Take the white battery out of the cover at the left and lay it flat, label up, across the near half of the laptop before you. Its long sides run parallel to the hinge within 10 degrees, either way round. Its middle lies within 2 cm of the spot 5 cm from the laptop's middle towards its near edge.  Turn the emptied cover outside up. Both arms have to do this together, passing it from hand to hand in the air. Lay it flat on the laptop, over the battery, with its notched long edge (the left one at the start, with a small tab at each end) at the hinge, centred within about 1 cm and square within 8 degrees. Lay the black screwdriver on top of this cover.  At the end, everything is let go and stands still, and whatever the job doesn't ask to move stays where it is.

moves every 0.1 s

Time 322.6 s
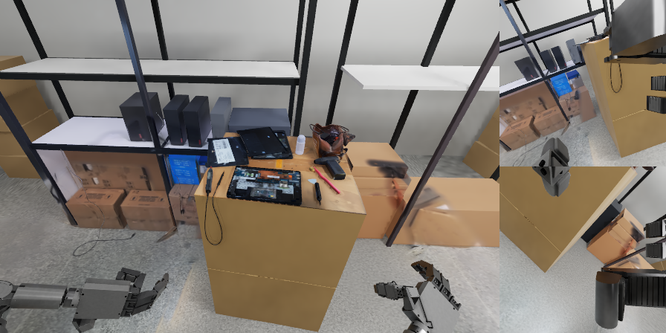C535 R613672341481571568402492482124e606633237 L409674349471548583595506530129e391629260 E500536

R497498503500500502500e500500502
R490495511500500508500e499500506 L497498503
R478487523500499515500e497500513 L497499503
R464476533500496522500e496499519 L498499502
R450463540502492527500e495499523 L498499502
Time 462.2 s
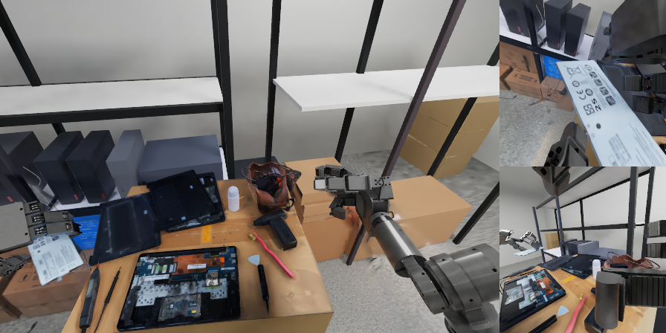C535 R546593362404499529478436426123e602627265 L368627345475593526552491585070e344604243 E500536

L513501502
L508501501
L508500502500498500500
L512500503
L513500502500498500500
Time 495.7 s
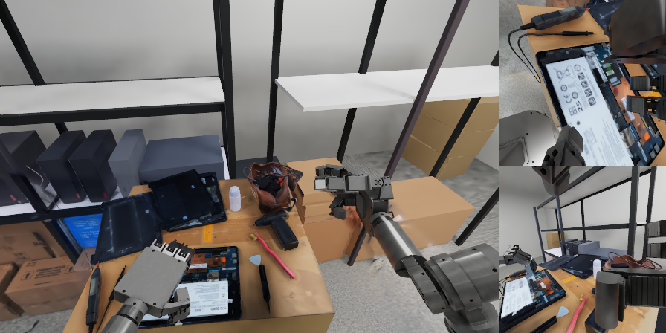C535 R546593362404499529478436426123e602627265 L457638322497600499478500597080e431614199 E500536

L500490500
L500490500500500500468
L500487500500500500468
L500487500500499500510
L500487500e516489498
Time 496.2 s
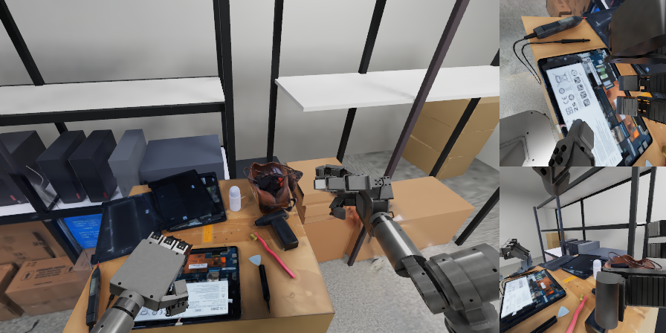C535 R546593362404499529478436426123e602627265 L457632322497600499477500597046e435612198 E500536

L500486500
L501486500
L500489500
L500495500
hold
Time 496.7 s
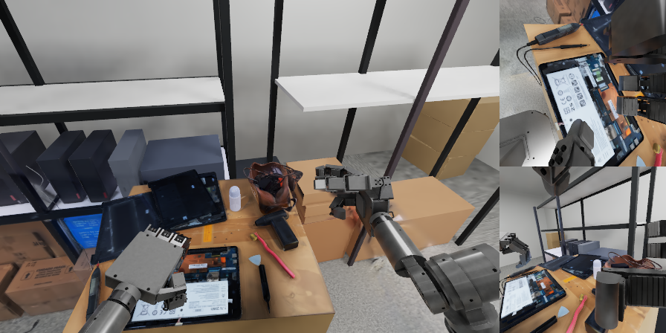C535 R546593362404499529478436426123e602627265 L457626322497600499477500597047e441608198 E500536

hold
hold
L499500501e499501501
L499500504501500499500e499504503
L498500510503499499500e498506506
L496501515504497498500e498509510
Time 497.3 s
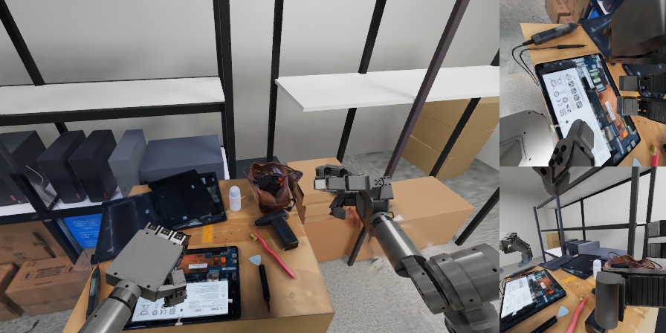C535 R546593362404499529478436426123e602627265 L457626324497600501476499597047e441609199 E500536

L492501520504496497500e497512514
L489501525505495497500e496514518
L484501529506493497500e495515521
L478503532505492495500e494516524
L470503536506490495500e494516528
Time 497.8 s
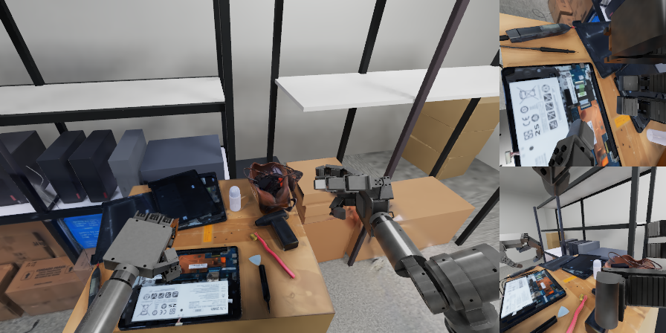C535 R546593362404499529478436426123e602627265 L447628340503599511463491593047e438617211 E500536

L462504538506487494500e493516531
L455505539505485492500e493515535
L445505540504483493500e493513538
L436506539503481492500e493511541
L431508536503479489500e489510543
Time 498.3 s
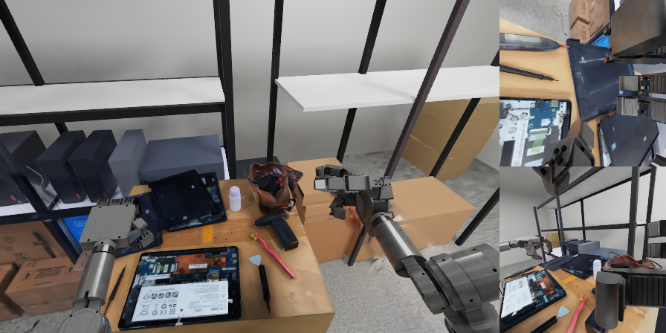C535 R546593362404499529478436426123e602627265 L418633360511597520435492575047e434624231 E500536

L426509533503477486500e489507545
L422512527501477487500e489503546
L422514521500476485500e489500547
L424517515499475483500e489496547
L431519510498475481500e488492547
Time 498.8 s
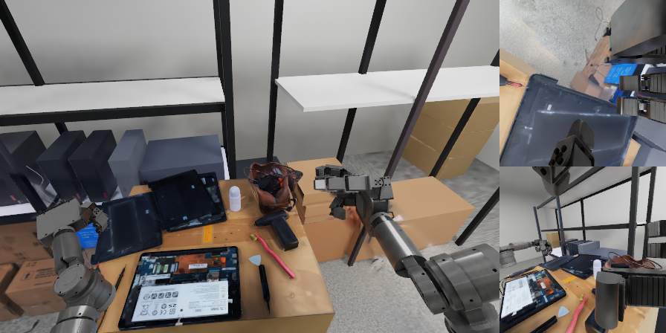C535 R546593362404499529478436426123e602627265 L377643371527592527409515538047e427624255 E500536

L439522506498477479500e488489546
L450523502498478477500e488486544
L462523500498479475500e488483542
L475523501498482474500e489481539
L488521503498485474500e489479536
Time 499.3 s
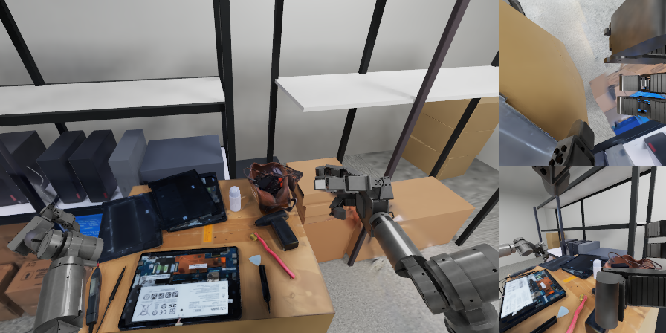C535 R546593362404499529478436426123e602627265 L356657371554576537418557501047e421616277 E500536

L499518505499487474500e489479532
L508514507500489474500e490478529
L515508509500492475500e491478526
L519503511500494478500e492480522
L520499512501495480500e493481519
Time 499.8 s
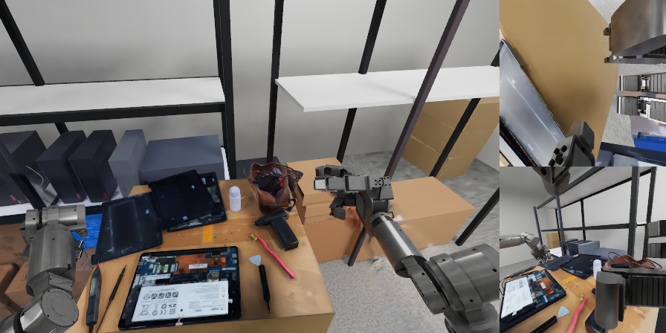C535 R546593362404499529478436426123e602627265 L363664375576547546453587489047e416606292 E500535

L520496511502497483500e494484515
L518494510502498486500e495487511
L513494508501499490500e496490508
L506496505501499495500e497494505
L501498502e499498501
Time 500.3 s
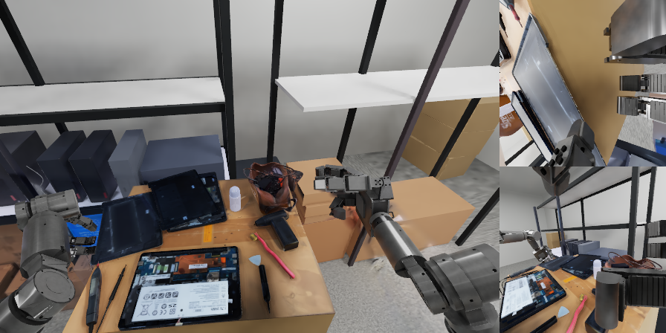C535 R546593362404499529478436426123e602627265 L370662378582531548470595489047e414600296 E500535

hold
hold
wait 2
L504499502500499500489
L508499504500499500489
L507499502
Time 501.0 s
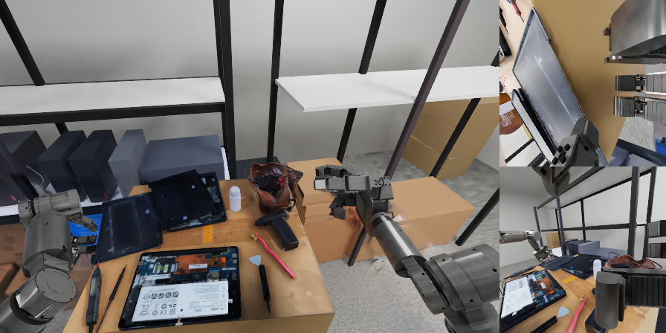C535 R546593362404499529478436426123e602627265 L371662379582531549471595489035e415600296 E500535

L506499502500500500494
L507500503500499499493
L507500503
L505500502
L504500502
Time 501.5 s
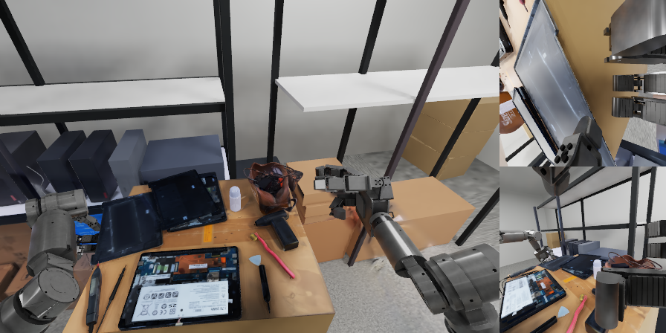C535 R546593362404499529478436426123e602627265 L374662380581530550472595489028e416599296 E500535

L505500502
L505499502
L504500502
L504500501
L504500501
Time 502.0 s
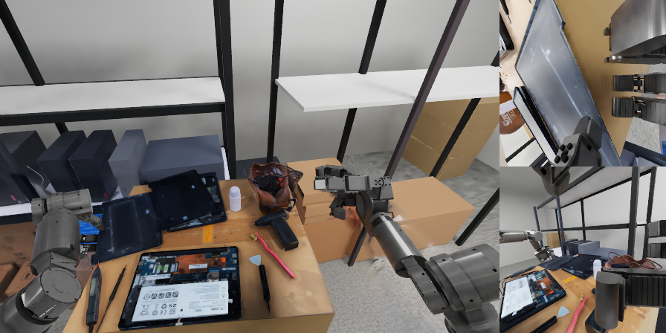C535 R546593362404499529478436426123e602627265 L377662381581530550472595489028e417599296 E500535

L502500501
L502499501
L502500501
L502500501
L502500501
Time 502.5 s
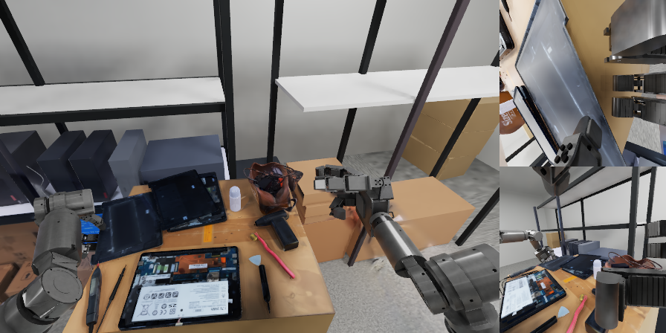C535 R546593362404499529478436426123e602627265 L378662381581530550472595489028e418599296 E500535

L502500501
L502500501
L502499501
L502499501
L502500501
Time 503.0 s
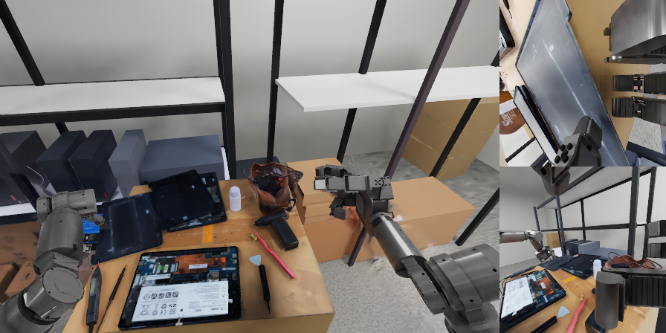C535 R546593362404499529478436426123e602627265 L379662382581530550472595489028e418599296 E500535

L502500501
L502499501
L502500501
L502500501500500500491
L501500501500500500491
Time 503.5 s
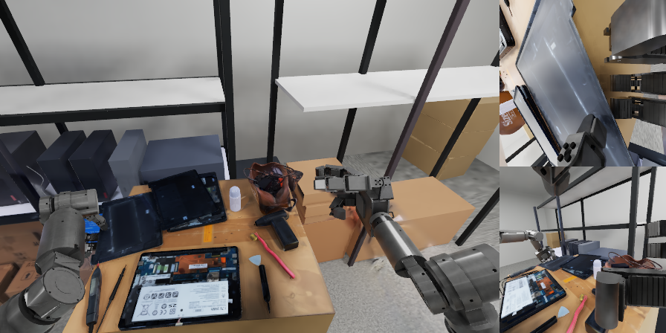C535 R546593362404499529478436426123e602627265 L380662382581530550472595488018e419599296 E500535

L500500501500500500492
L500499500500500500491
hold
hold
hold
hold
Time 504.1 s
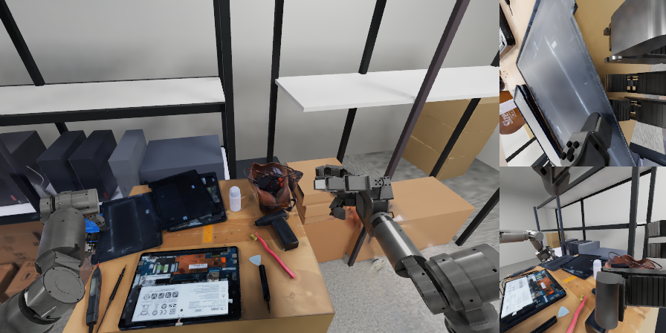C535 R546593362404499529478436426123e602627265 L381662383581530550472595489007e419598296 E500535

L500500500500500500492
L500501500500500500492
hold
hold
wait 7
L497499505
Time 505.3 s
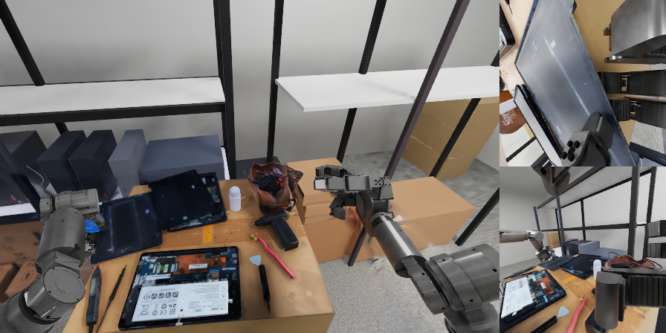C535 R546593362404499529479436426123e602627265 L381662383581530550472595489000e418598297 E500535

L494500509
L490498506
L489497502501500498500
L493498501
L494498499
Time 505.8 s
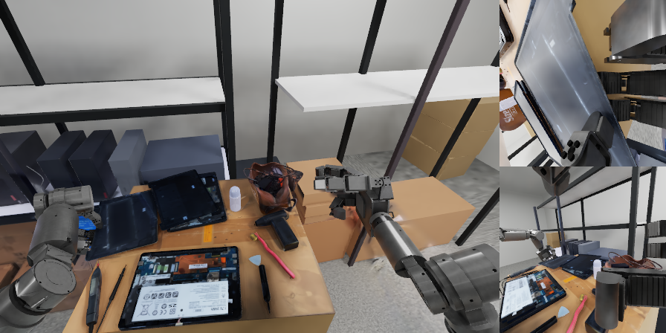C535 R546593362404499529478436426123e602627265 L377661385582529549473596489000e415596299 E500535

L493498497501500498500
L492498497
L493498498501500498500
L494498498
L494498498501499498500
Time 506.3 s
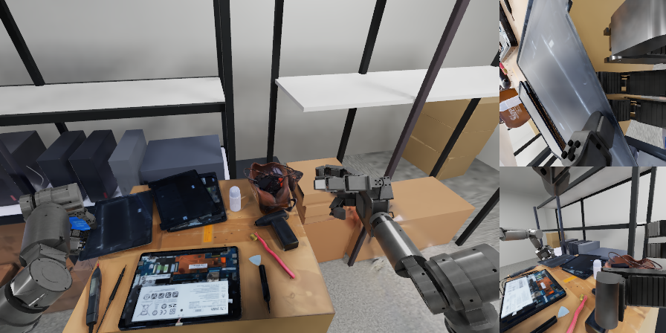C535 R546593362404499529478436426123e602627265 L373660384583525549476597491000e412596299 E500535

L495498498
L495498498500500498500e500493505
L496498499e500492505
L496498499
L497499499501500499500
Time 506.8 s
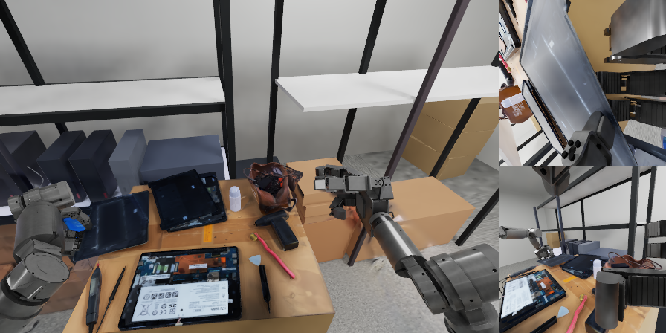C535 R546593362404499529478436426123e602627265 L371659383584523550479597491000e411594301 E500535

L498500499
L497499499
L497499499e501493504
L498499500500500499500e501493504
L498499500
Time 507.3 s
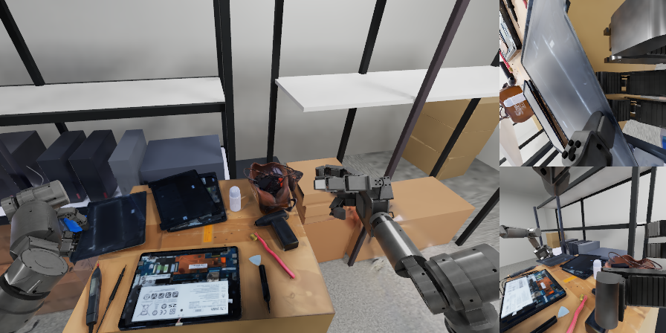C535 R546593362404499529478436426123e602627265 L369659382584522550480598492000e411593302 E500535

L498499499
L498499499501500499500
L498500499
L498499500
L498499500
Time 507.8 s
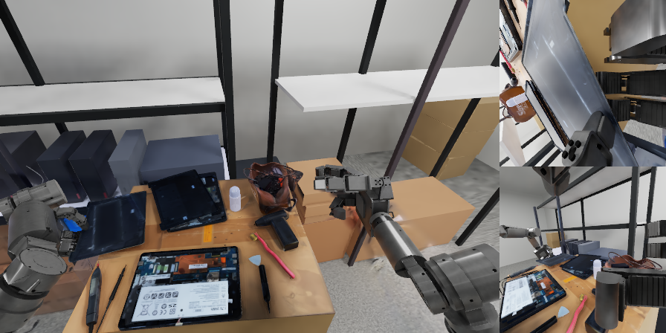C535 R546593362404499529478436426123e602627265 L368659382584521550480598493000e410593302 E500535

L498500499
L498499499500500499500
L498499499
L498499499
L499500500
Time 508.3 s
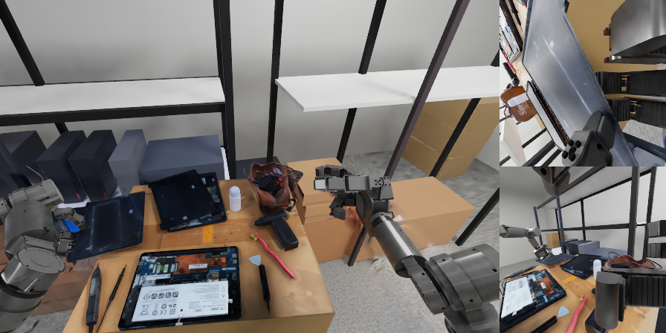C535 R546593362404499529478436426123e602627265 L367658381585520550481598493000e410593302 E500536

hold
hold
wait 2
L500495500e501499500
L502483500501501498500e503495502
L505468499503502497500e506490505
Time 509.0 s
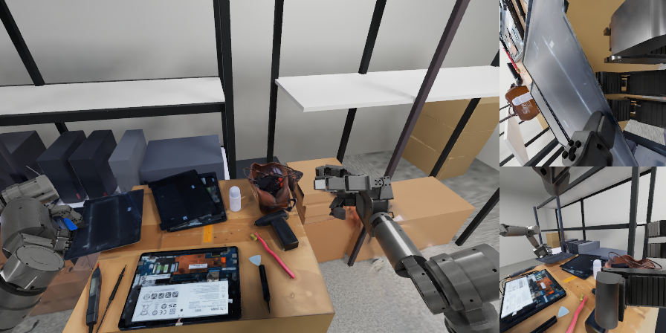C535 R546593362404499529478436426123e602627265 L367653381585518549482598494000e410591303 E500536

L507453497505503497500e509486506
L512443493505505495500e510483507
L516436489507507494500e509480507
L519433485509508495500e511479507
L522434481509509495500e512478506
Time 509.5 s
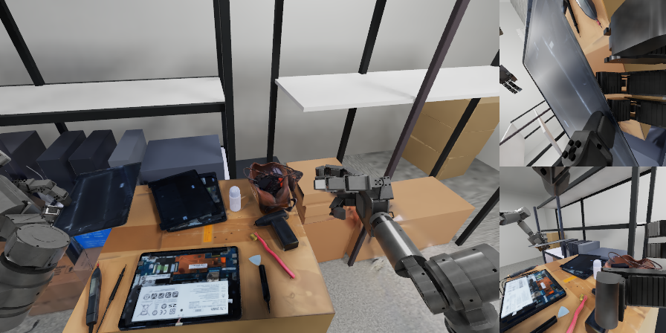C535 R546593362404499529478436426123e602627265 L373624376591507540490599506000e415582306 E500536

L524439478510509496500e511478505
L523446478510509497500e511481503
L522455479509508498500e508483503
L517467483508506499500e507487502
L510482490505504499500e503493501
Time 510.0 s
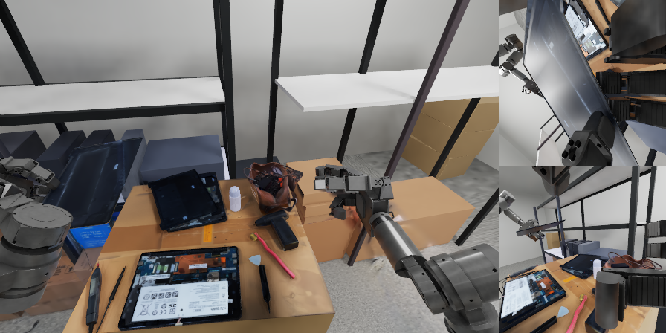C535 R546593362404499529478436426123e602627265 L385597364597498525496597524000e420573308 E500536

L504494497e500497501
hold
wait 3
L499500501e500500500
L495499505500498502500e500503499
L491498510500495505500e501507498
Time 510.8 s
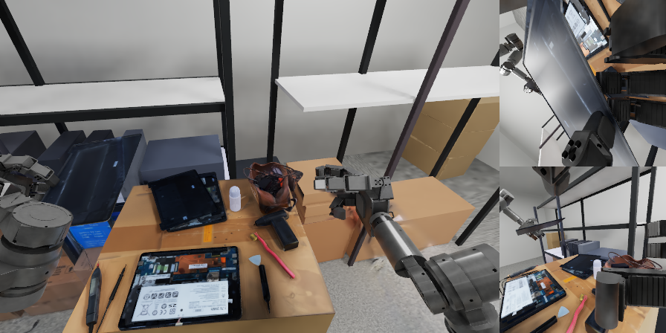C535 R546593362404499529478436426123e602627265 L385595365596498526495596526000e420573308 E500536

L489498515501494507500e501510497
L487497519502494508500e500513496
L486495523503493509500e499515495
L487491526505492511500e500518494
L491488529507492512500e500520492
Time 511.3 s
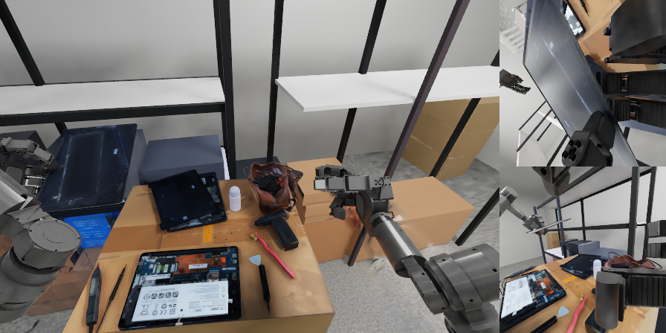C535 R546593362404499529478436426123e602627265 L378590378591511541475592531000e420581305 E500536

L498485533508493512500e499522491
L506482535510495512500e498523489
L516481534513498511500e498525487
L529481534514501510500e498526486
L542483532515504509500e496526484
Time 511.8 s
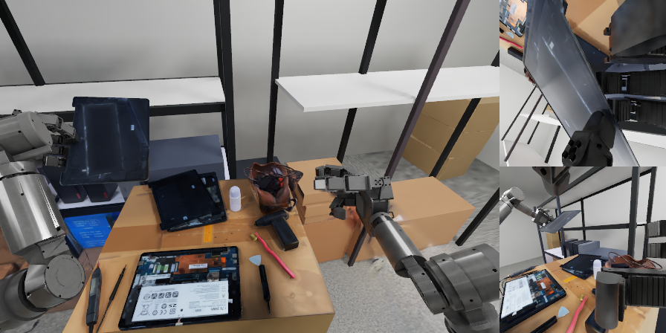C535 R546593362404499529478436426123e602627265 L387579397585517549457576549000e419594298 E500536

L554486527516507507500e496526482
L566492520515510505500e495526481
L575497512514512502500e494524481
L582503504513515500500e493523480
L587509494511517498500e493521480
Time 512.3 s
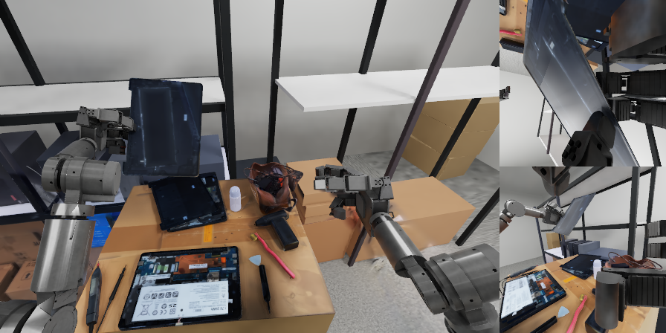C535 R546593362404499529478436426123e602627265 L423576405593508536467558575000e417606289 E500536

L587514485509518496500e493519480
L584518476506519495500e492517481
L579520470504519494500e492515482
L571522466502518494500e493513483
L561521464501516494500e493511484
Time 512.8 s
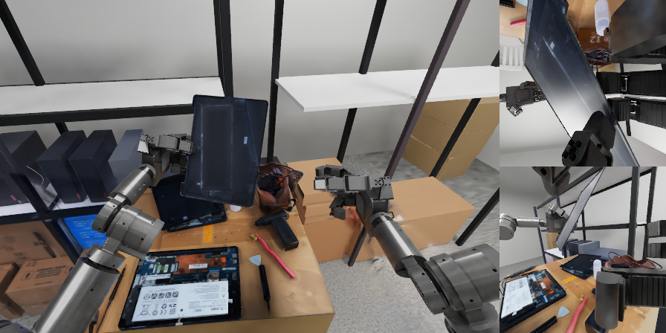C535 R546593362404499529478436426123e602627265 L470585389600492499505550587000e413615278 E500536

L550518466500514494500e494509486
L539516470499512495500e495507489
L527512477499508496500e496505492
L515508487499505498500e498502496
L505503496e499501499
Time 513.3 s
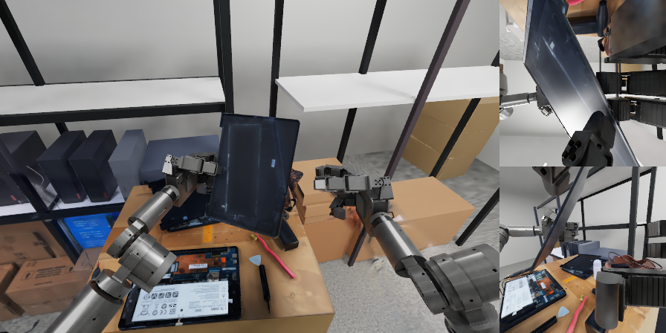C535 R546593362404499529478436426123e602627265 L487591377597485482523550584000e411618273 E500536

hold
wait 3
B499505503
B498510505
B497514507
B496518507
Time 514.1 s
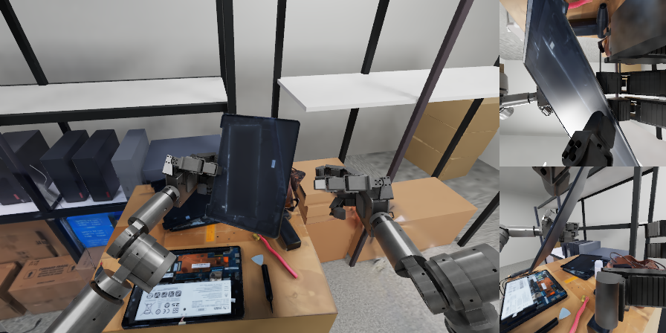C535 R545593362404499529479436426123e601627265 L486591377597485482523550583000e410618273 E500536

B496519508
B496520508
B496520508
B497520508
B497520508
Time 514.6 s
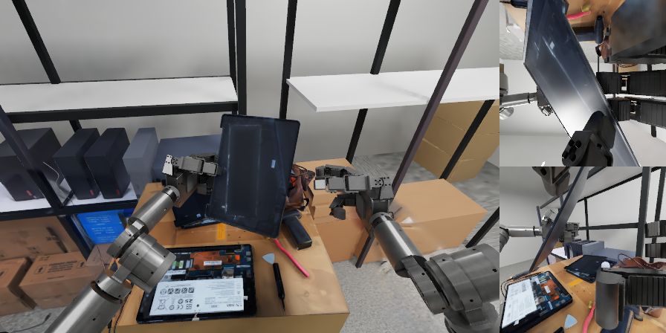C536 R543596361404499529479436426123e599631264 L484595375597485482523550583000e408622271 E500536

B497519508
B497519508
B497519508
B497520508
B497520508
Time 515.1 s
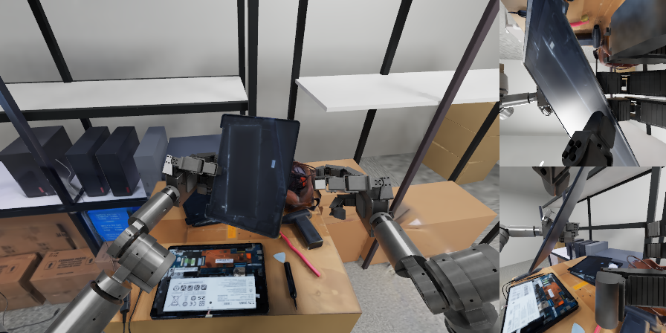C536 R544597362404499529478436426123e600632265 L485596377597485482523550583000e409623273 E500536

B497520508
B497520508
B497520508
B497520508
B497520508
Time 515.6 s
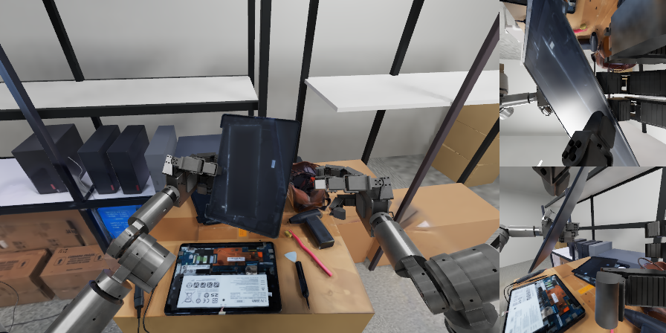C536 R542595362404499529478436427123e597629265 L483594377597485482523550583000e406620273 E500536

B496520508
B496519508
B496519508
B496519508
B496519508
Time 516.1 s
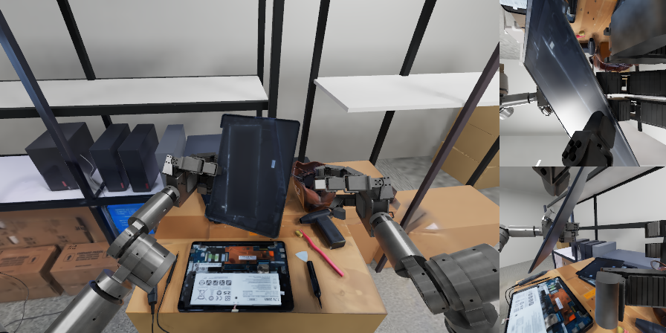C536 R543592364404499529478436427123e598627267 L483591379597485482523550583000e407618276 E500536

B496520508
B496520508
B495520509
B495520508
B495519508
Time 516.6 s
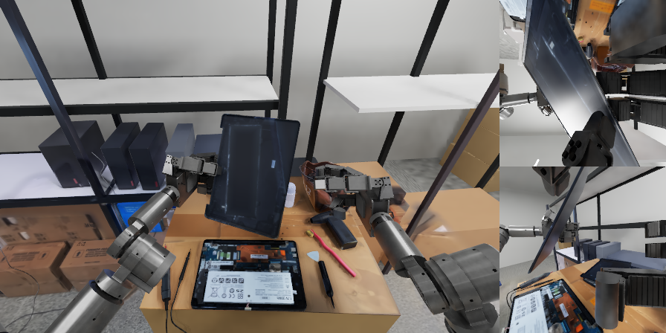C536 R545596363405499530478436427123e600631266 L486595378597485481524550583000e409622275 E500536

B495519508
B495519508
B495519508
B495520508
B495520508
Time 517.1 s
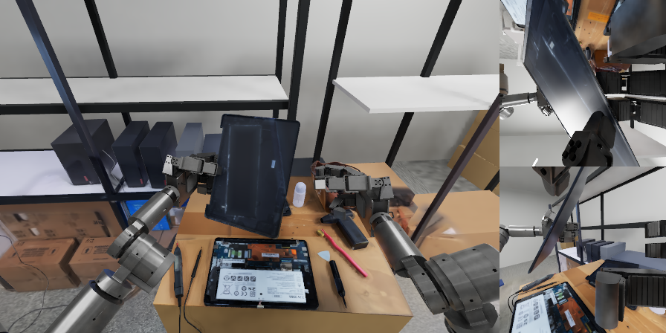C536 R544596359405499530478436427123e598631262 L484595374597485481524550583000e407622271 E500536

B495520509
B495519509
B495519508
B495519508
B495519508
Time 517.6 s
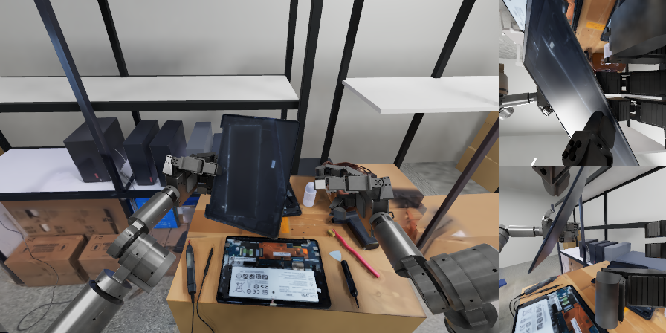C535 R544596362404499530478436427123e599630265 L485595377597485482524550583000e408621274 E500536

B495520508
B495520508
B495520508
B495520508
B495519508
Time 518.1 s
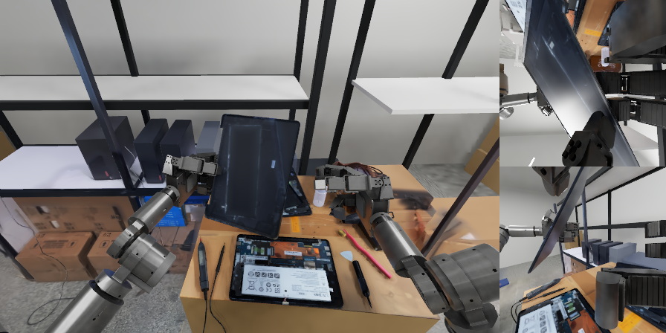C535 R543593364404499529478436427123e599628267 L484592379597485482523550583000e407619276 E500536

B495519508
B495519508
B495519508
B495519508
B495520508
